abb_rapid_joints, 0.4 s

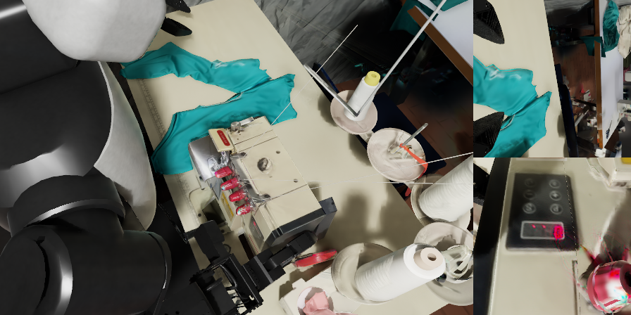R joints 54 -36 8 -143 67 26 13, 318 -237 102, 88 11 -47, 47 -4 88, 74. L joints 12 14 44 -131 -17 56 -80, 380 434 177, 75 -33 -57, -38 -93 4, 92. Camera 89 -356 834, 24 45 -86, 88 -48 0
T_ROB_R: MoveAbsJ [53.9,-35.8,8.0,-142.8,67.3,25.7,12.6], vmax, fine, tool0;
T_ROB_R: g_MoveTo 74.2;
T_ROB_L: MoveAbsJ [11.6,14.3,44.5,-131.3,-16.8,55.6,-79.9], vmax, fine, tool0;
T_ROB_L: g_MoveTo 92.4;

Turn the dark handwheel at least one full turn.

T_ROB_R: MoveAbsJ [44.4,-38.4,6.1,-150.9,62.9,32.7,44.2], vmax, fine, tool0;
T_ROB_R: g_MoveTo 63.3;
